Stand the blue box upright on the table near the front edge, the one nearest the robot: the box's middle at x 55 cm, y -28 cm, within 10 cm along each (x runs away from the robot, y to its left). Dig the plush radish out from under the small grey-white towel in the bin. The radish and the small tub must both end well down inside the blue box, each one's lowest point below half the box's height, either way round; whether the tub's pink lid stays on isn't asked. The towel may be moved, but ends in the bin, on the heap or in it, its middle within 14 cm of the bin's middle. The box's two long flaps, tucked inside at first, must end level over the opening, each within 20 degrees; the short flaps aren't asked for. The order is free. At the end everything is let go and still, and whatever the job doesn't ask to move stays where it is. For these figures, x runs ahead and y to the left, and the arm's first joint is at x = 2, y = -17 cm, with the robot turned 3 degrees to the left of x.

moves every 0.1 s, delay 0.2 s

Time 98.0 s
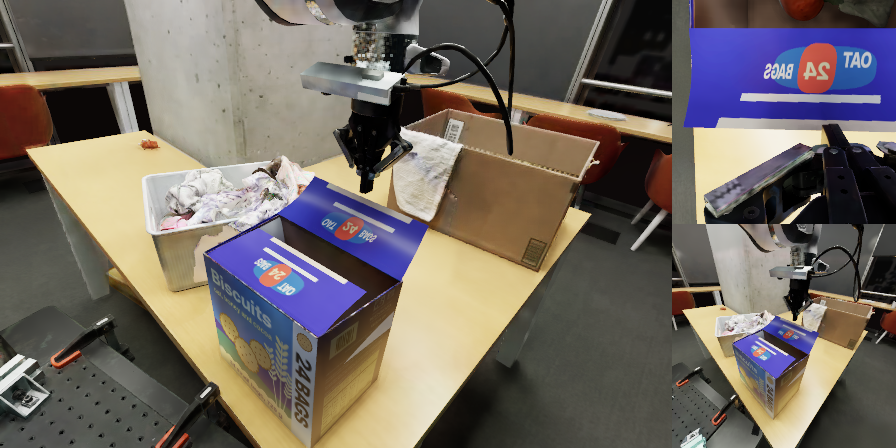C531 R516563383499600495423502564000e429476307

R503499516505498500500
R501499513504498500500
R499500511504499501500
R498500510503499501500
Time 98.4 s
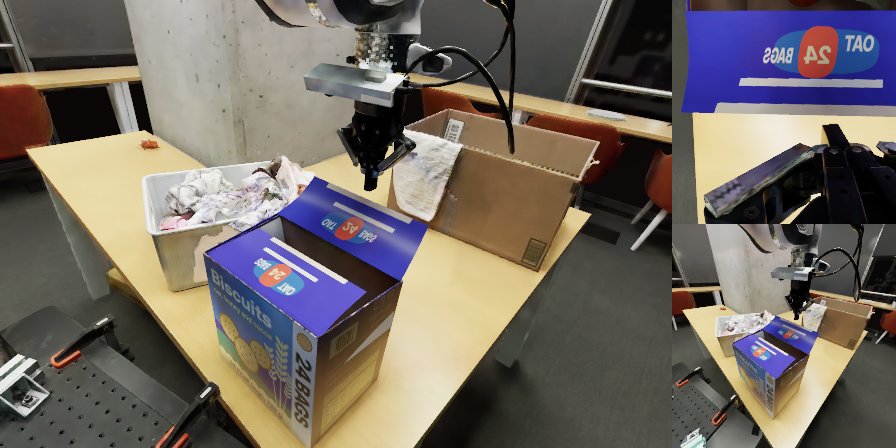C531 R518563385500600497423502564000e430477307

R498499509503498501500
R498499509503498501500
R497499509503498501500
R498500508503498501500
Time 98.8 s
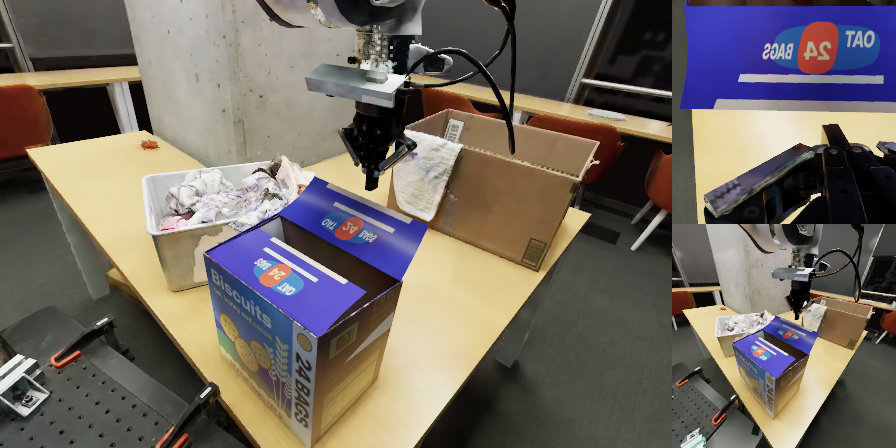C531 R518563386500600498423502564000e430477307

R499500505
hold
hold
hold
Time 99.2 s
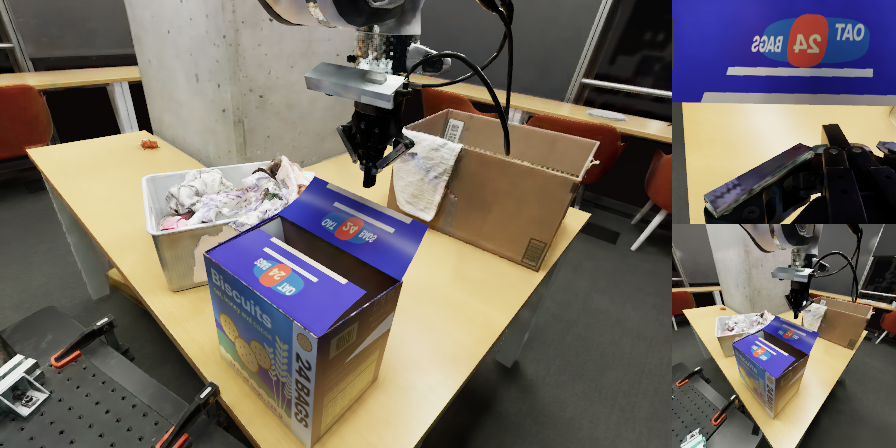C531 R518562388499600500422499563000e430477307

hold
hold
hold
hold
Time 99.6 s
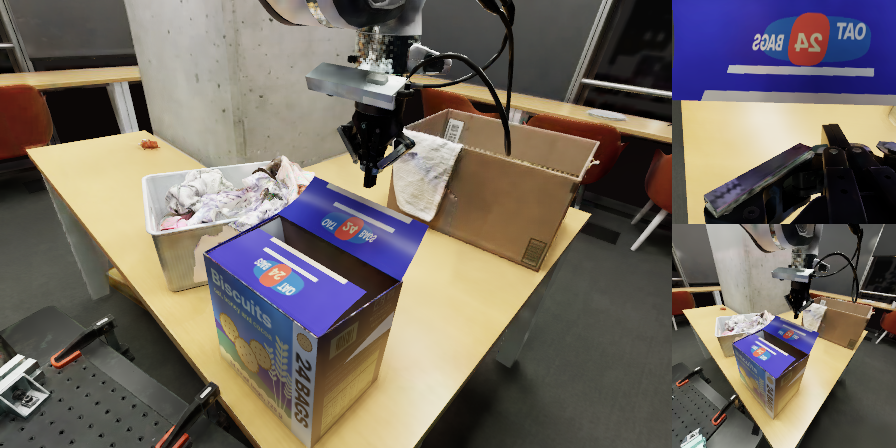C531 R518562388499600501422499563001e430477308

hold
R505514501499502500500
R511527502499504500500
R511527502500504500500
R507534501500504500500
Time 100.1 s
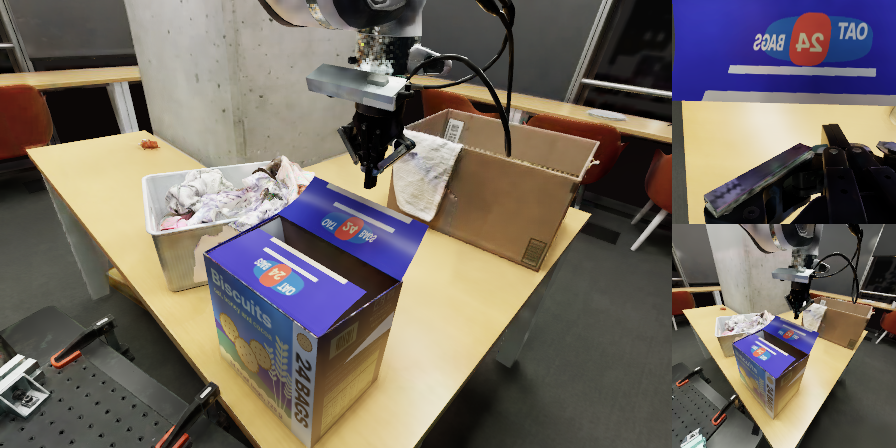C531 R518564388499600500422499563000e430478308

R502536499500503499500
R494524493
R487512486
R478490476
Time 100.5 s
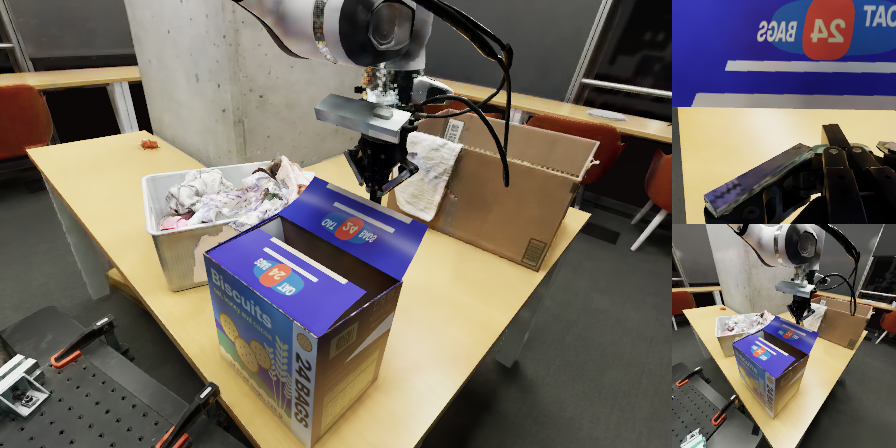C531 R521574388500600501423499563001e433481310

R472473468
R465466461
R460467456
R462476459
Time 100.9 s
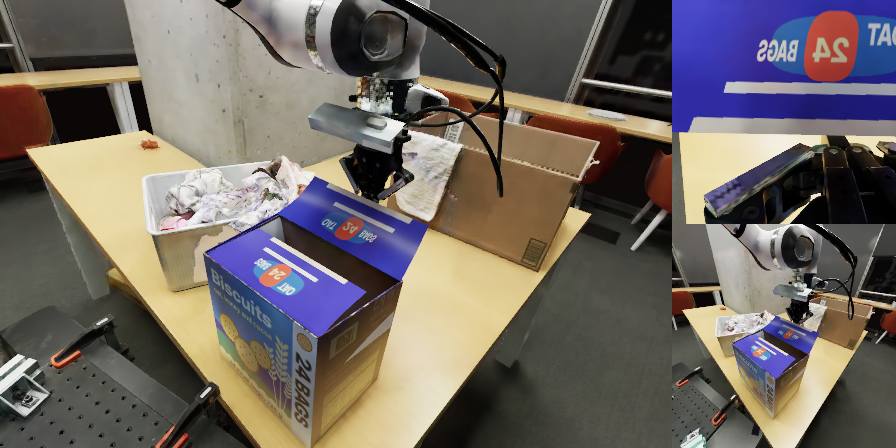C531 R519574385500600501423500564001e431478308

R460486457
R459493455
R463497460
R461502457
